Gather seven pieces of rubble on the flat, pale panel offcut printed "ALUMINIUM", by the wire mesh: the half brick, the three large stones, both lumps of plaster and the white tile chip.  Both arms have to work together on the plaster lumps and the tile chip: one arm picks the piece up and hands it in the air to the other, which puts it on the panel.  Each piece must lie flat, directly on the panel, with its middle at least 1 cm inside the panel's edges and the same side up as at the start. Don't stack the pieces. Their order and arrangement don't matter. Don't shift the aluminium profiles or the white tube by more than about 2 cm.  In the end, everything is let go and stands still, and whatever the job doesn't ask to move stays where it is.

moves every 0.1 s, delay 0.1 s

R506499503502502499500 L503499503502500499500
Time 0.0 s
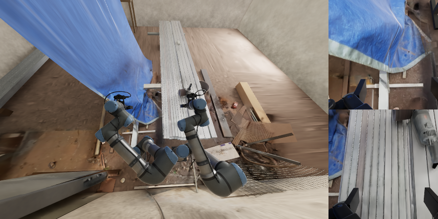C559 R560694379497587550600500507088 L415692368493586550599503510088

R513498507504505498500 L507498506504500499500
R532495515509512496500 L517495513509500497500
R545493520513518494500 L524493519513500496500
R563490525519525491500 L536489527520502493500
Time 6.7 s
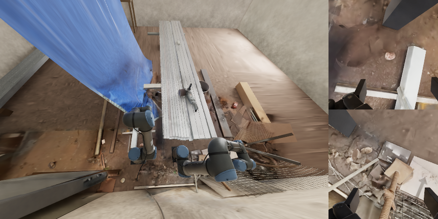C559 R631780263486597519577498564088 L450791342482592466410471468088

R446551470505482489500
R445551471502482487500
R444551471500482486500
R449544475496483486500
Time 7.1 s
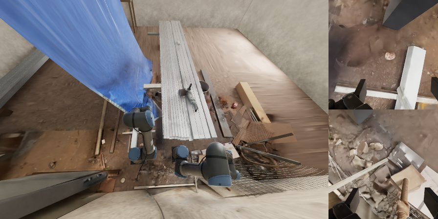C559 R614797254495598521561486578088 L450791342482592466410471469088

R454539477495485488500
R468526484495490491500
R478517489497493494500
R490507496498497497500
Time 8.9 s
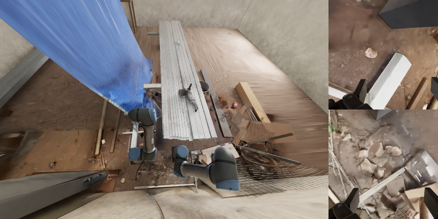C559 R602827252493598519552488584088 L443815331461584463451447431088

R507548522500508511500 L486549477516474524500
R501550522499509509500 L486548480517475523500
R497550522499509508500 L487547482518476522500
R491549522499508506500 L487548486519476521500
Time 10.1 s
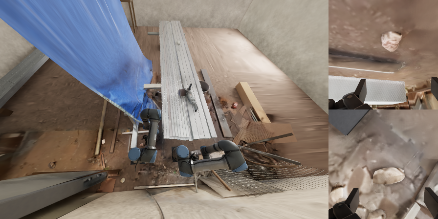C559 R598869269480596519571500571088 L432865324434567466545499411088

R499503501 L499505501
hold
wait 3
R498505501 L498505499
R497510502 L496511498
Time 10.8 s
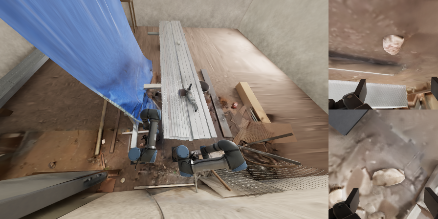C559 R597870270480596519571500571088 L431867324434567465546500411088

R494523505500499500500 L491525496
R493533507500498500500 L487534494500501500500
R492536507 L486537493
R493532506 L487533493
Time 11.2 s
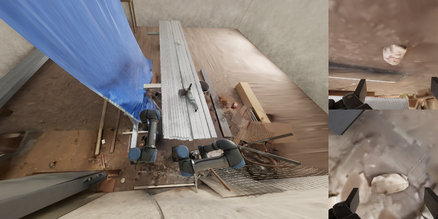C559 R595880272480596519570501572088 L428877322434567466545499411088

R494524505 L490526495
R496520504 L491521496
R498513503 L494513498500500501479
R498510502 L496509498500500501479
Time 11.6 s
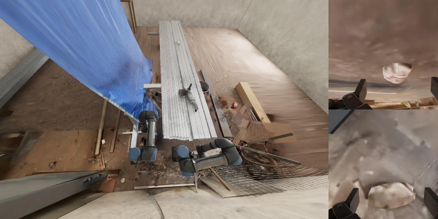C559 R593888273480596519570501572088 L424886321434567466545499411088

R499504501500500499460 L498503499501500500460
R500501500500500499460 L499500500500500500460
R500498500500500500460 L500498500500500500460
R501498500500500500460 L500498502500500500460
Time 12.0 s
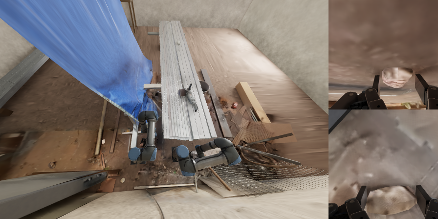C559 R593889274480596519570500572067 L424886320434567466545500411046

R501498500500500500460 L500498500500500500460
R502498500500500500460 L500498501500500500460
R502493499500500500460 L502494502500500500460
R503489498 L504490503
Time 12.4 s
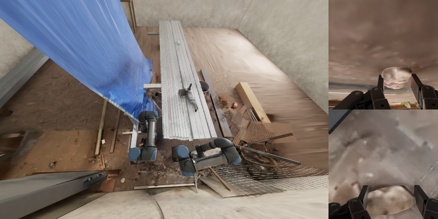C559 R593888273480596519570501572065 L424886320434567466545500411040

R505479496 L508478505
R506472494 L511471507
R508463492 L514462509
R508460492 L516460509
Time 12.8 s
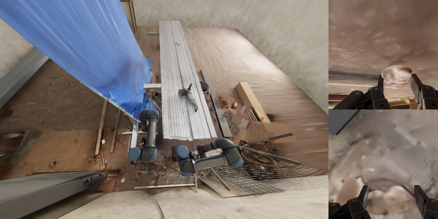C559 R595879272480596519570500572065 L428876322434567466545499411040

R507467493 L513467507
R504478495 L509478505
R502491497 L503490502
R500496499 L501495501
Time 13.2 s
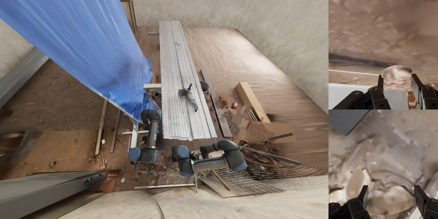C559 R597870270480596519570500572065 L431867324434567466545500411040

L500499501
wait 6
R502498502501502500490 L502494498503498500490
R503496504501504501490 L503488497506496500490
R507490508501510503490 L508472494513489499490
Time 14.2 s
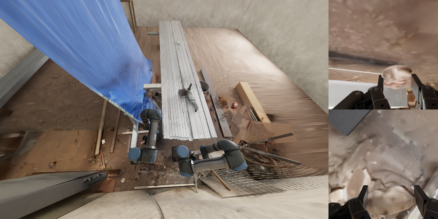C559 R597869270480596519570500571065 L432866324434567466547501411040

R510487511501514505490 L512460493518484499490
R519481515501521507490 L519444496523476498490
R525477518501525508490 L523438502524472497490
R538475517500529508490 L528433514521468496490
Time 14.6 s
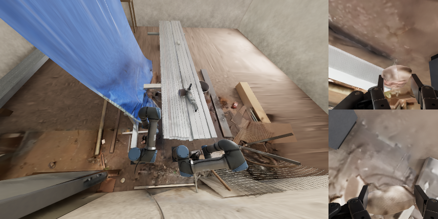C559 R603863275478594526585506552065 L438847323445577469569522431040

R545475515499530507490 L530433524517467496490
R554478512498530505490 L532435535511468497490
R557480511497530504490 L532438541508470497490
R562486509497529502490 L532441545504472497490
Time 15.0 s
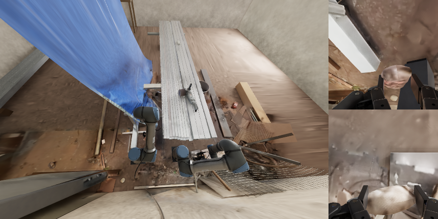C559 R618855280481593531597513521065 L448826331460585465589527463040

R564490508497528501490 L533442545503472497490
R564495507498527499490 L534443546502472497490
R564497507498526499490 L534443547502473498490
R564501504497526498490 L535444547502473498490
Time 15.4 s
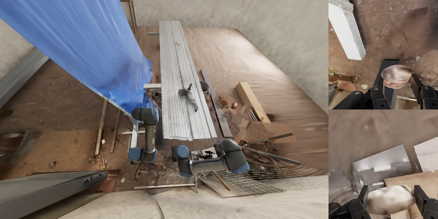C559 R644852283493594533597513481065 L462802350479587456597524502040

R565504502496526498490 L536445547501473498490
R563509500496526497490 L539446547502473497490
R563511499496526497490 L540447548502473497490
R561517498496525496490 L543450547502473496490
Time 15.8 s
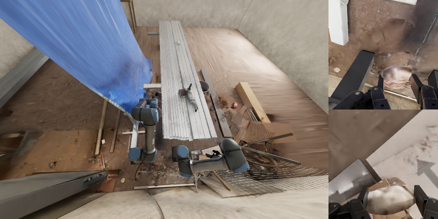C559 R668854284507596528586508450065 L475782368498589454591521535040

R559521498496525496490 L546452547501473495490
R546527498497519496490 L550456546501472494490
R534529498497514497490 L553459546501472493490
R517531498498507498490 L557464546501472491490
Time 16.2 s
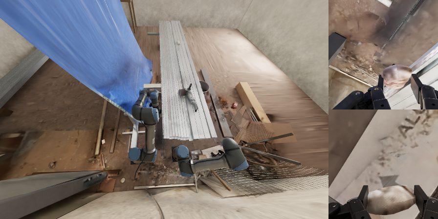C559 R686862283518596520571501429065 L493765385520589459574514565040

R508530499499504499490 L559467547500473490490
R500529500 L561470546499474488490
R500528500 L562471546498474487490
R499524500 L564472545497476485490
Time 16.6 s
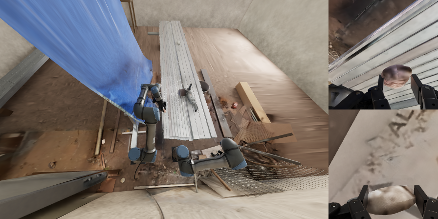C559 R688872283520596519568500427065 L515752402545584470550504587040

R499520500 L564472544497476484490
R499513500 L558476539497481484490
R500509500 L551479534497483484490
R500505500500500500522 L536486523497490488490
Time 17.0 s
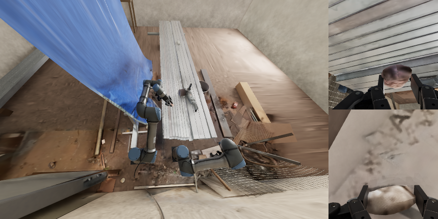C559 R689877283520596519568500427065 L536742417567572482526500597040

R499504499500500500522 L524491515498493492490
R499503499500500500522 L510497506499497497490
R498503499500500501515 L505500503
R498503499 L501502500
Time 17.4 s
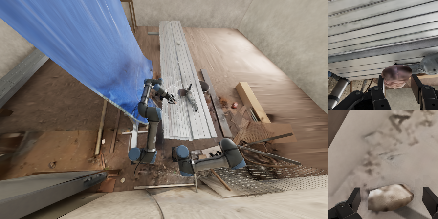C559 R689878283520596519568500427086 L542740421573567485519500598040

R498502500
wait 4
R500493499
R499486499
R498469498
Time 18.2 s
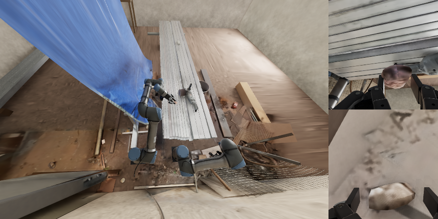C559 R688877283519596519568501427087 L542740421573567486519500598040

R498457497
R502446501499496499500
R505444506498492500500
R512437520496482500500
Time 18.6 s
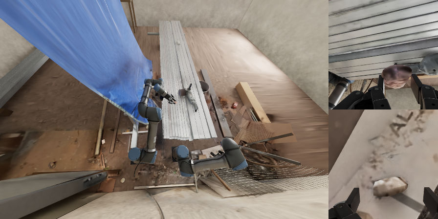C559 R688860283519596519572500430087 L542740421573567485519500598040

R517432529494474500500
R522429540492466498482
R522431542492464498482
R519435544491462497483
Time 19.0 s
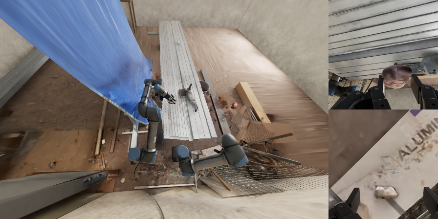C559 R694836296512598516592495462069 L542740421573567485519500598040

R517437544491461497500
R512439545491461496500
R511440545491461497500
R505443544491461497500
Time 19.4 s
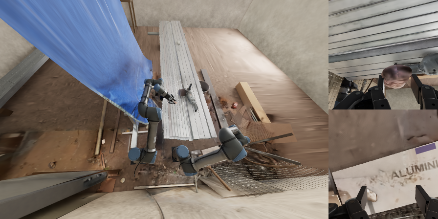C559 R698817310509599511599490505068 L542740421573567485519500598040

R503444544491460497500
R495444546491460498500
R492443548491461499500
R482444551491462500500
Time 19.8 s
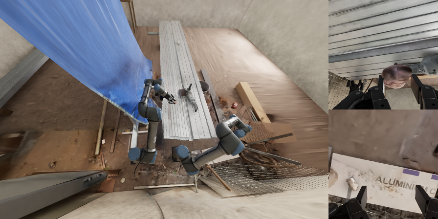C559 R697795328508600502581493559068 L542740421573567485519500598040

R477444552491463501500
R467446553491466502500
R463448552492470503500
R455452550493475504500
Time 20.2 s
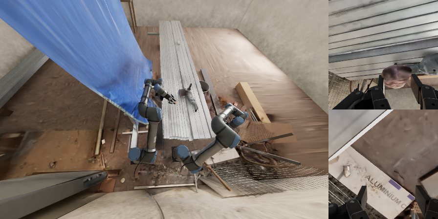C559 R688778345506600495552501586068 L542740421573567485519500598040

R452454548494477505500
R447457546494481505500
R445459545495483504500
R442461544496487503500
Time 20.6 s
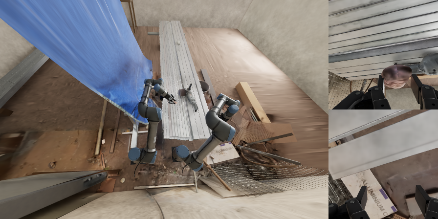C559 R668761364501599487523513596068 L542740421573567485519500598040

R441462542496488503500
R439464541497491503500
R438465540498493502500
R436466539500496501500
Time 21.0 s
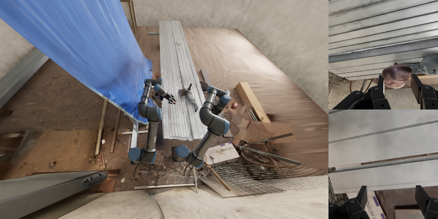C559 R645748380499598482510518598068 L542740421573567485519500598040

R435467538500497501500
R433469536501498501500
R432470535502499500500
R430472533504501500500
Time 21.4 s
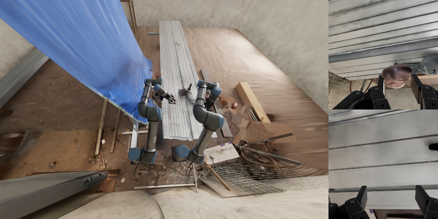C559 R624739392499598483507518598068 L542740421573567485519500598040

R429473533505502500500
R429475531506503501500
R428476530507504501500
R427478527508505503500
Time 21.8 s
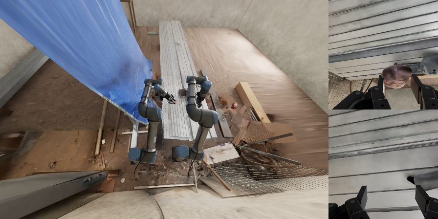C559 R595729405497599489511511599068 L542740421573567485519500598040

R426480526508505503500
R425485525508505505500
R423490524507505506500
R432501520506504506500
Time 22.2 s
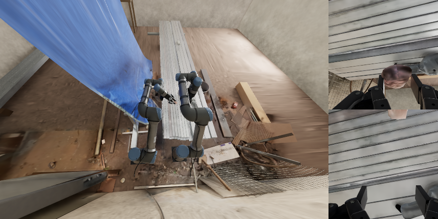C559 R568724414491600499517502599068 L542740421573567485519500598040

R441509516504504505500
R464515509502502503500
R478514504
R494510501
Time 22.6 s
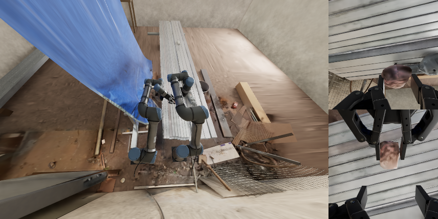C559 R552728419487599503520500598068 L542740421573567485519500598040

R497504500
hold
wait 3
R498504501
R496510501
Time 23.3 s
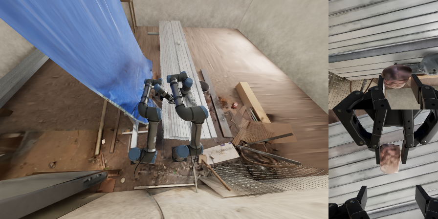C559 R551729419487599503520500598068 L542740421573567485519500598040

R492521502
R489529502
R490528502
R492524502
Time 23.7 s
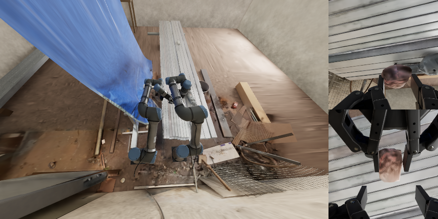C559 R547738419487599503520500598068 L542740421573567485519500598040

R496516501
R496512501
R498506500499500501460
R499504501499500501460
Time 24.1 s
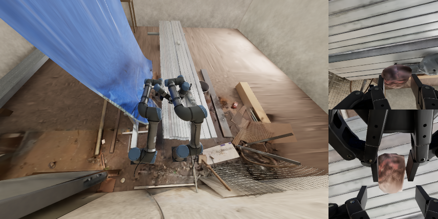C559 R546743420487599503520500598067 L542740421573567485519500598040

R500502500500500501460
R500501500500500500460
R499501499500500500463
R500500499499500499464
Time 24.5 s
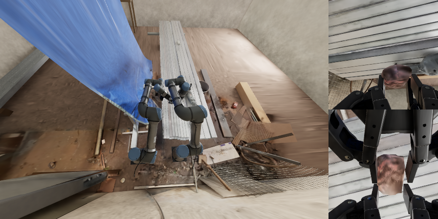C559 R546743420486599503520500598036 L542740421573567485519501598040

R499500500499500500464
R499500500
R499501500
hold
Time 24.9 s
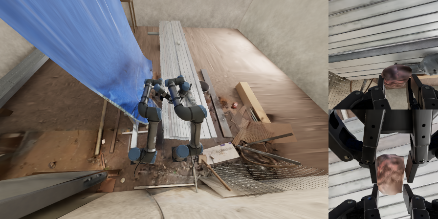C559 R546743420486599503520500598036 L542740421573567485519501598040

hold
L500500500500500500526
L499499500500500500526
L499499500500500500526
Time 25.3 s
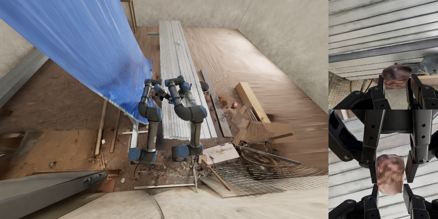C559 R546743420486599502520500598036 L542740421573567485519501598044

L500499500500500500521
L494496501500500500508
L489492502
R502494499 L475483505
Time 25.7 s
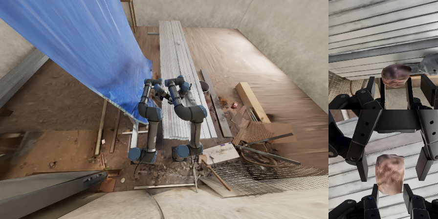C559 R546743420486599502520501598036 L540739421573567485519501598065

R504488499 L467476507
R508476499 L456474506498499501500
R510468499 L453476502495498501500
R520465496500502499490 L444471489491497506500
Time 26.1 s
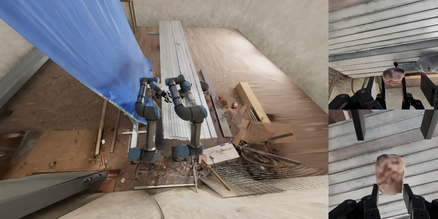C559 R548737419486599502520501598036 L526731423573567484518504598065

R527467492500504499490 L439464479490497509500
R547476486497509499490 L443454466494500513522
R559483481495513499490 L450449461500502514522
R570495477493516498490 L463442456508505514522
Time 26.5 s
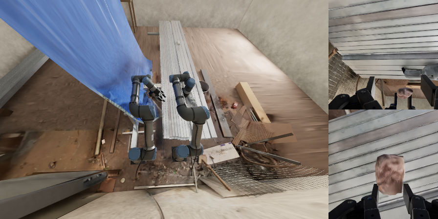C559 R560728416487599500526503596036 L508719415565573479516514598072

R570502476492517498490 L469439455513507513510
R571508474492517498490 L480436454520511510500
R570511474493518498490 L486434455524514508500
R569514472494518498490 L495432456529517504500
